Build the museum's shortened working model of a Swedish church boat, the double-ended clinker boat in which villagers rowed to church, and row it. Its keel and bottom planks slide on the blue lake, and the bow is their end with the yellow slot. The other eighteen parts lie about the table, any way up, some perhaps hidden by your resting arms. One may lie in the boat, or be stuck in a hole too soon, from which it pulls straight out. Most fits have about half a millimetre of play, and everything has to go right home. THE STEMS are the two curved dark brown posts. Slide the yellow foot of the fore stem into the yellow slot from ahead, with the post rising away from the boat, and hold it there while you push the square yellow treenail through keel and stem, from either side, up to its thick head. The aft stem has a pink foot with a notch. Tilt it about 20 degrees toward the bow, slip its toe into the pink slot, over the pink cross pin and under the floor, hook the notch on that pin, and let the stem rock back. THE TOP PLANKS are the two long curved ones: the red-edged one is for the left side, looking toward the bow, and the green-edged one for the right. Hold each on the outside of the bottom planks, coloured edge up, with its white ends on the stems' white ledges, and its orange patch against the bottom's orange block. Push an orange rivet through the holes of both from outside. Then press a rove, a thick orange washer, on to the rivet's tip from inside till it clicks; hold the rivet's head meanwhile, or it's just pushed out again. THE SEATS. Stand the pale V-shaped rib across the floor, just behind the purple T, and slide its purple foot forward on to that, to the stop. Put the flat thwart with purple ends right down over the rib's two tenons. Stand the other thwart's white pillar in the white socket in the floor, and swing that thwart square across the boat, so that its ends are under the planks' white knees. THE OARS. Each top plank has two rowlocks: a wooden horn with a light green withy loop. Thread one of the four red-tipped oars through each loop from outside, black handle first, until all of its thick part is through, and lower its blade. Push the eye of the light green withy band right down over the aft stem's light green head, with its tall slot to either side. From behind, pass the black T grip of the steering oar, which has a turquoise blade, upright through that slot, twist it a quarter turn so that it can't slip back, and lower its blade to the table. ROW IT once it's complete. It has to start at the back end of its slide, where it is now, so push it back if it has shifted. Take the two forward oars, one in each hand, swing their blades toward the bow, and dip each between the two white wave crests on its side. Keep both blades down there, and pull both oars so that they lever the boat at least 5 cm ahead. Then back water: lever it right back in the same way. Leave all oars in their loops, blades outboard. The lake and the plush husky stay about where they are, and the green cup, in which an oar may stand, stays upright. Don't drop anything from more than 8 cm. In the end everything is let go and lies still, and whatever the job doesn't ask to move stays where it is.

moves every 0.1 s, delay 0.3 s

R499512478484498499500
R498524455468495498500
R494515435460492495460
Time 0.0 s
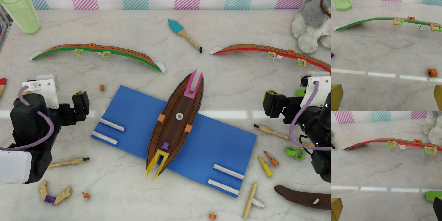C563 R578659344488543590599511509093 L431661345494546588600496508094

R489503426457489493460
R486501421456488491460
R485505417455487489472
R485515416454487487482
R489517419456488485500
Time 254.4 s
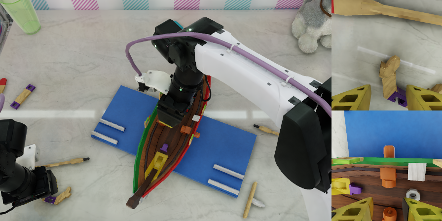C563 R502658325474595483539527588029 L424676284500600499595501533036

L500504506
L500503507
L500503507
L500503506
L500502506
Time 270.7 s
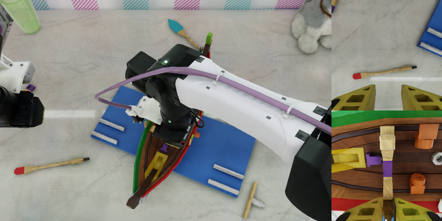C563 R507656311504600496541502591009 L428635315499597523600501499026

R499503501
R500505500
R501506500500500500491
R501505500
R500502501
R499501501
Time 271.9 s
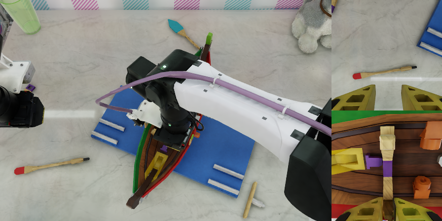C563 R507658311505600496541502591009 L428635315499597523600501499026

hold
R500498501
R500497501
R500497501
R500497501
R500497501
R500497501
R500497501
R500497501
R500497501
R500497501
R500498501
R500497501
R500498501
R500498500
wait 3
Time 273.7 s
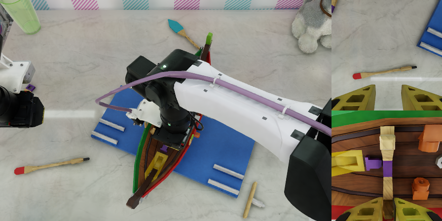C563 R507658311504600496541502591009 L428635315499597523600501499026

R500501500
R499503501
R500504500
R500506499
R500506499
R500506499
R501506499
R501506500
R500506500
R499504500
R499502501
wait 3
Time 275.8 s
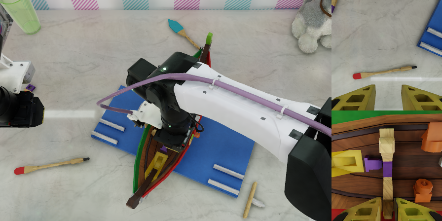C563 R507660311505600496541502591020 L428635315499597523600501499026

R485506505501500503500
R485508504500500503500
R485510503
R484510502
R484509502500500502500
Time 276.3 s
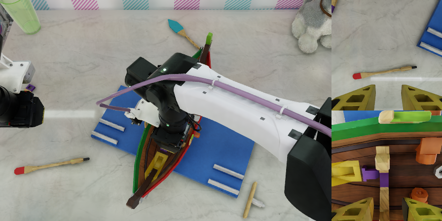C563 R505661313501600499541500591028 L428635315499597523600501499026

R485506501
R488505500
R490506499
R492507498
R494509495
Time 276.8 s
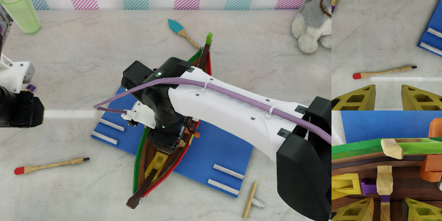C563 R502663314500600500540500592028 L428635315499597523600501499026

R496509494
R497508494497500499500
R497506495497501499500
R497505496
R497505496
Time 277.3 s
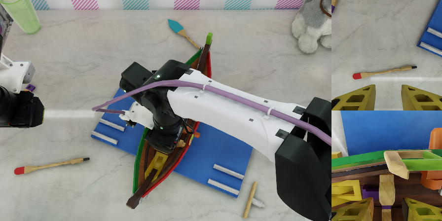C563 R501664314499600501540499592028 L428635315499597523600501499026

R497505496
R497504497
R497502497
R497498498
R499498498
R500498498
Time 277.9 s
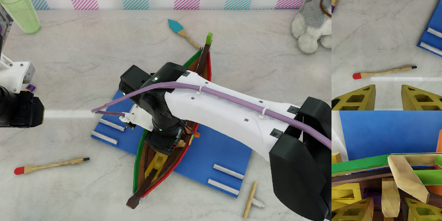C563 R501666313500600500541500591028 L428635315499597523600501499026

R501499498
hold
hold
hold
hold
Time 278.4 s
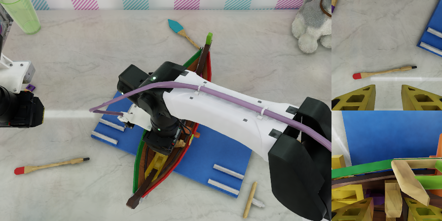C563 R500666313500600500541500591028 L428635315499597523600501499026

hold
R499501499
R498501497
R498501495
R497501494
R497501493
R498501493
R498501493
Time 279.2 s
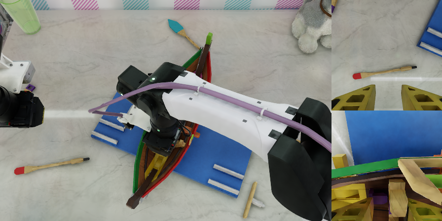C563 R500666312500600499541501591028 L428635315499597523600501499026

R498501492
R498501490
R497501488
R496502486
R496502484
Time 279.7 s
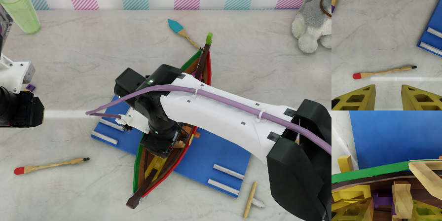C563 R499666311500600499542501591028 L428635315499597523600501499026

R496502485
R497501486499498501500
R498501488499498502500
R498501489499498502500
R498500489499498502500
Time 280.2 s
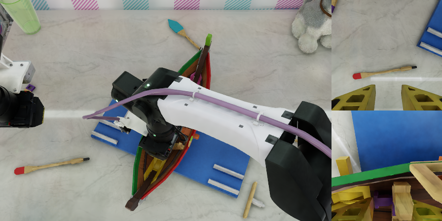C563 R499666310501600501542499591028 L428635315499597523600501499026

R498499489499498502500
R498499490498498501500
R499499491
R500498494
R500498496
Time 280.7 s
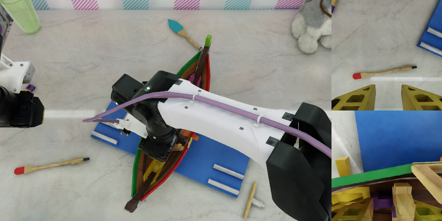C563 R498666309500600501542499591029 L428635315499597523600501499026

R500498497
R501497498
R501497498
R501497498
R501498499
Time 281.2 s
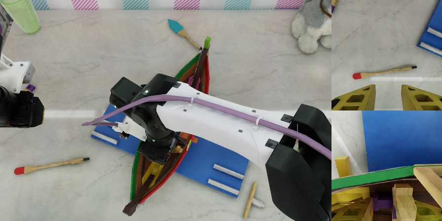C563 R498667308500600500541500591029 L428635315499597523600501499026

R501498500
R501498500
R501498500
R502498500
R501498500
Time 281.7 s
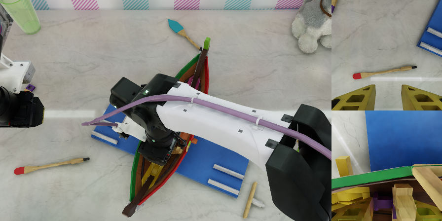C563 R498667307500600499541501591029 L428635315499597523600501499026

R502498500
R501498500
R501498500
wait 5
R504492501500500499500
R507484501499500498500
R506476502
R503472506
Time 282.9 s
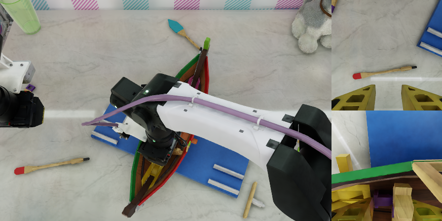C563 R498666307500600499541501591029 L428635315499597523600501499026

R497476513505500502500
R495481516507500503500
R495489517507501503500
R495495517507501502500
R495498517507501502500
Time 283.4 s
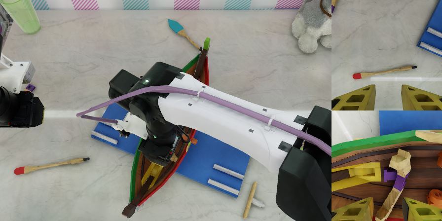C563 R499658304502600493541506591029 L428635315499597523600501499026

R495498517507500502500
R494498518507501503500
R494498518507501503500
R494499517507500502500
R495500515506500502500
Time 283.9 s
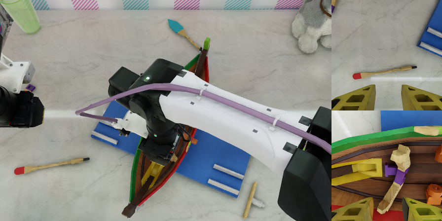C563 R500656304502600493541506591029 L428635315499597523600501499026

R496501513505500501500
R498503509504500500500
R500503507
R501504504
R502504502
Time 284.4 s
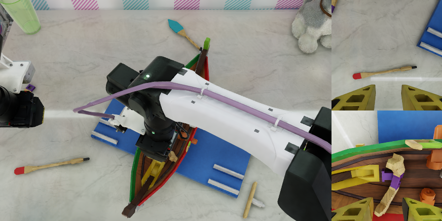C563 R498655306499600497540503592029 L428635315499597523600501499026

R502504501
R502504500
R502503499
R502503499
R501503498
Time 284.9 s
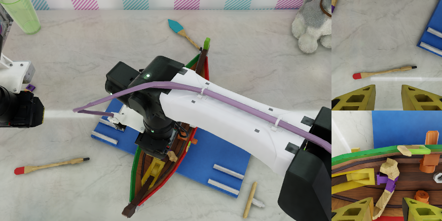C563 R497655308499600500540501592029 L428635315499597523600501499026

R501503498
R501503498
R501503498
R501503498
R501503498
R501503499
R501503499
R508493499500508500500 L503496498500509500500
R516483499500515501500 L506491496501518501500
R534472501502523503500 L515488495504528502500
R551461501504527505500 L525484495507535502500
R565452502506529507500 L536485494510541501508
R569450504508529508500 L543487492512544501508
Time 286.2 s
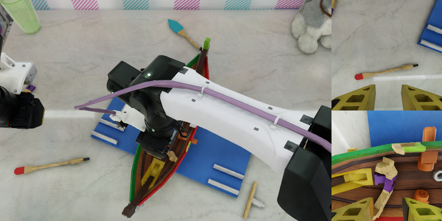C563 R498656308499600499543501590029 L428635315499597523600503494026

R572459504507529507500 L548494490512544501500
R574468502506528505500 L550501490512544502500
R575475501506527504500 L553505493513544501500
R575477500506525503500 L554505495515543501500
R574478501506525503500 L556505496516543500500
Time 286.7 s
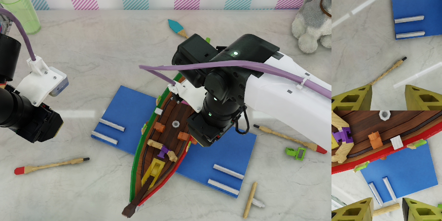C563 R523643310495600505572501570029 L440631312507596528586508450033

R574480502507525503500 L557505496517543499500
R572485503508526503500 L558506497518543498500
R569489503508525503500 L560507497518543498500
R557495505509523503500 L561507497519544497500
R547499507509521503500 L563508497520544496500
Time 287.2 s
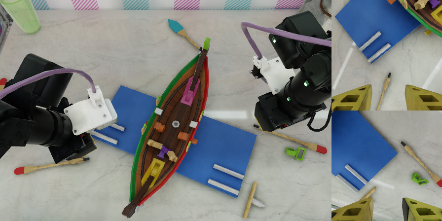C563 R555635313494599514593500537029 L460636306520593530546519413033

R527504506508515503500 L562514497519544496500
R515506505507511502500 L562516496519544496500
R503502504507505502500 L557516497518542496500
R500497505508504502500 L553515497517539495500
R499492506508503502500 L543514498514532495500
